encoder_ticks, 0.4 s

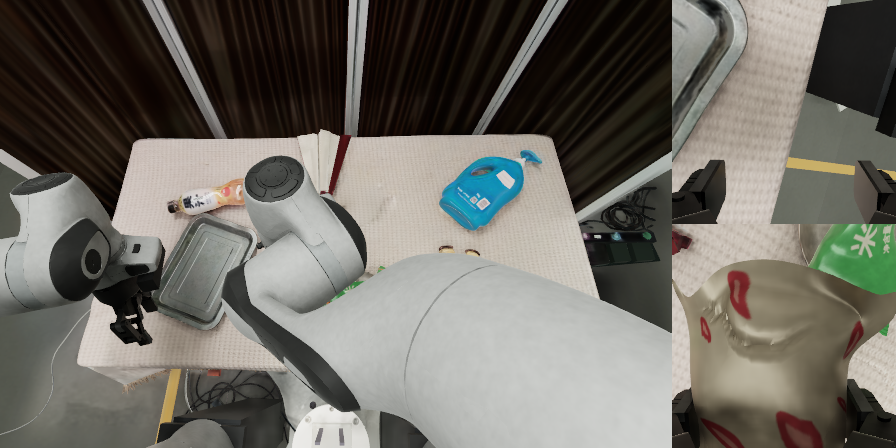R joints 19 1 22 -140 1 140 56, 358 65 163, -2 1 -100, -88 -48 2, 63. L joints 9 -13 11 -159 7 121 43, 244 350 136, -42 -8 -90, -87 -26 43, 66. Camera 161 -16 842, 39 1 -92, 4 -100 0
2263,2060,2302,450,2064,3646,2685,63,2152,1897,2174,235,2129,3423,2535,66

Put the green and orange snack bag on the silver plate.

2305,2167,2312,567,1979,3634,2793,45,2224,1907,2233,249,2223,3439,2602,66
